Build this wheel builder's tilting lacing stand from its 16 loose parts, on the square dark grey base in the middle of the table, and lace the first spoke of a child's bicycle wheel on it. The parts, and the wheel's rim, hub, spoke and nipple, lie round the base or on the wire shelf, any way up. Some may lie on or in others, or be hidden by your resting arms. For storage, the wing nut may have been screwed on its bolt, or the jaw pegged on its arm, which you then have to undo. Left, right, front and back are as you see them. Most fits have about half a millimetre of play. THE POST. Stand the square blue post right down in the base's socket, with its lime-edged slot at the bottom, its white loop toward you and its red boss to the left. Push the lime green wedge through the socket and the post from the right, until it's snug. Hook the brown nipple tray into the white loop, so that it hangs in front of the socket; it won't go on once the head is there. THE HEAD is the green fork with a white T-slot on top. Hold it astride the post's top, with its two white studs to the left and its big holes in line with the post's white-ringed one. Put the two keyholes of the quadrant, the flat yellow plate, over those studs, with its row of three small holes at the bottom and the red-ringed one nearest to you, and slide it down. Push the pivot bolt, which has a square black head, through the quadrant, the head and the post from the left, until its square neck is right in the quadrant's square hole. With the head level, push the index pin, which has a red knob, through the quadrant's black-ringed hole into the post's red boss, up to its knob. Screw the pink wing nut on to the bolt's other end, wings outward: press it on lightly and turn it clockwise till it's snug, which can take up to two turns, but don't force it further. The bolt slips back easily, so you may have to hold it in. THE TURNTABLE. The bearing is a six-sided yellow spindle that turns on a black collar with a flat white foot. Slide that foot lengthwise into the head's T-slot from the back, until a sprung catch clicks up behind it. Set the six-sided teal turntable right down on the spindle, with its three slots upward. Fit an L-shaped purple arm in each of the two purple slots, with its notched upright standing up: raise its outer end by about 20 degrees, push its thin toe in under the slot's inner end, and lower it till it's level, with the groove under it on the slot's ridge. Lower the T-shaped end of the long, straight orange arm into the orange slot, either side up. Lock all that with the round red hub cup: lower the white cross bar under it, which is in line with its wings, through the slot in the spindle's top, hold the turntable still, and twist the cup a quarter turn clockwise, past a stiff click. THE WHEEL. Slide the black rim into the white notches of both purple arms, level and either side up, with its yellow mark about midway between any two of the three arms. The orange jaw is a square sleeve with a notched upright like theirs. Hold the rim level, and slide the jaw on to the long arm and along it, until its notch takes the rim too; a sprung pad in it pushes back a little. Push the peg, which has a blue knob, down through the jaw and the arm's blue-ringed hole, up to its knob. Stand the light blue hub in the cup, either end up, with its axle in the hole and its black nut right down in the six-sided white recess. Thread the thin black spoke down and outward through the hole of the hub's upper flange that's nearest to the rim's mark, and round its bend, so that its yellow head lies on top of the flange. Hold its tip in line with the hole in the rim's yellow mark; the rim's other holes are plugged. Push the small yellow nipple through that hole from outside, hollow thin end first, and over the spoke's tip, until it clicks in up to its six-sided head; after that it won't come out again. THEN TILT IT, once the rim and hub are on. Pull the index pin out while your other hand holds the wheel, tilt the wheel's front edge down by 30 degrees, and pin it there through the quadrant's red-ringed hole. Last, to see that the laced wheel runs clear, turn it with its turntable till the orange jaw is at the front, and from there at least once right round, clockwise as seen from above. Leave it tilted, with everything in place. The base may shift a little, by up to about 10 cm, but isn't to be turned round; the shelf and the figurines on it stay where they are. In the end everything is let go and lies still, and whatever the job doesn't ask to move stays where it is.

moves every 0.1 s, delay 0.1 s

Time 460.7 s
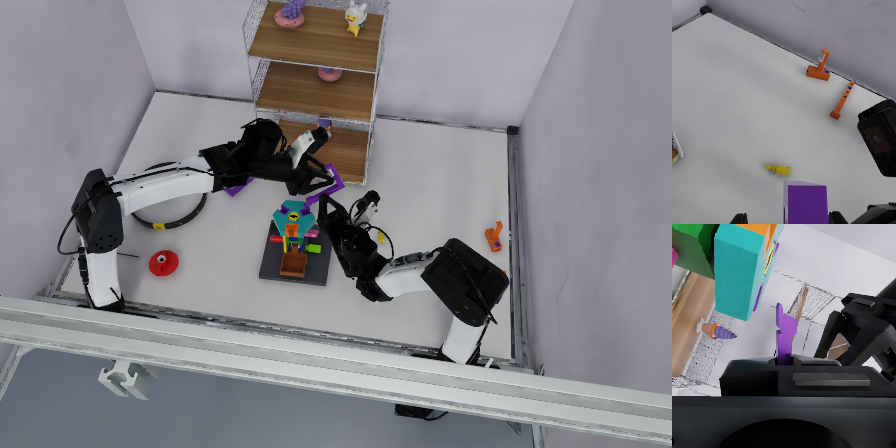C557 R493745429463500593468406487012 L498735435587545518530480407036

L512495501
L512495502
L510495501502500498500
L508494500502500498500
